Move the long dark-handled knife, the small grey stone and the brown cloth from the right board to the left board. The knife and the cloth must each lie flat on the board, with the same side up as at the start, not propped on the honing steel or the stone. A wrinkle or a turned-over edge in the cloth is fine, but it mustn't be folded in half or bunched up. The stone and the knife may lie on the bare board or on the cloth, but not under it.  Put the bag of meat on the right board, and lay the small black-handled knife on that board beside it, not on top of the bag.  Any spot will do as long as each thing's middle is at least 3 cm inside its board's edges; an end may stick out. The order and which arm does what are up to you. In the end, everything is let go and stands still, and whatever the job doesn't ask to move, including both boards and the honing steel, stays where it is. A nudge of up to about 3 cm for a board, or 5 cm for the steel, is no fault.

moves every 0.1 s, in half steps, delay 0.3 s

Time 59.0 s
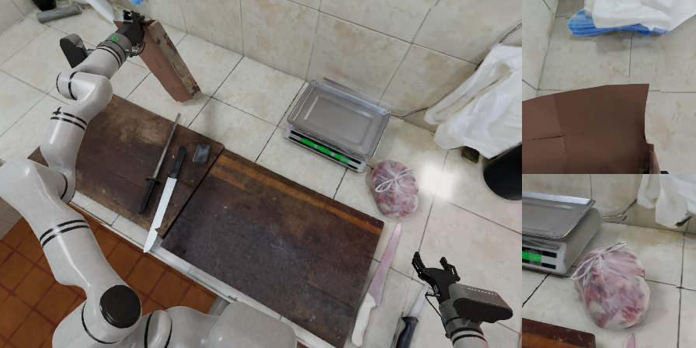C565 R615688277517558580598498480062e570676186 L418626430507525597503403525009e407612295

L436540504499494498492
L440548491498494494492
L445552482496496495492
L443550479496496500492
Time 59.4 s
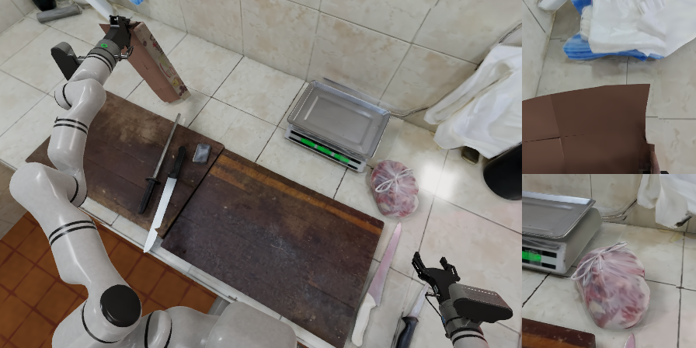C565 R615688277517558580598498480062e570676186 L406631433502521598502402521009e408618296

L447542464493500499492
L456532449489504500492
L454520444490506502492
L457510440490508502492
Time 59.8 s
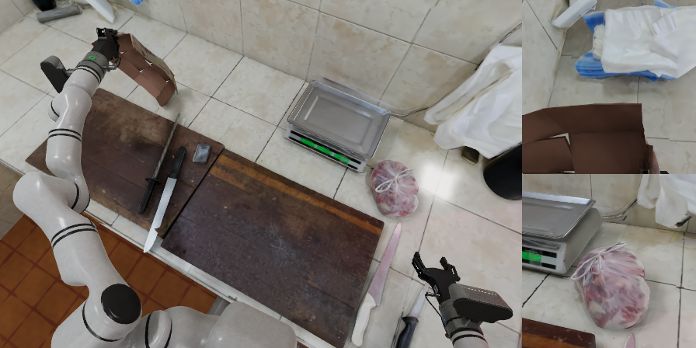C565 R615688277517558580598498480062e570676186 L395638429500522598500402522009e405623294

L461510434487508501492
L465508434487508501492
L467508434487508501492
L468512431487506501492
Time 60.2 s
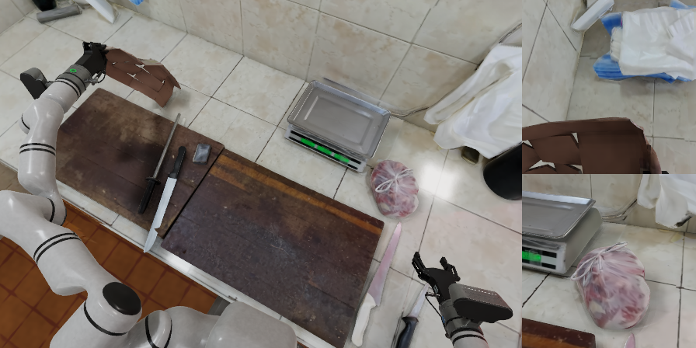C565 R615688277517558580598498480062e570676186 L387642418504528596501404528009e396623285

L471514432486506504492
L473520431486506504492
L473522431486506504492e478496459
L473526433484504503492e482498464
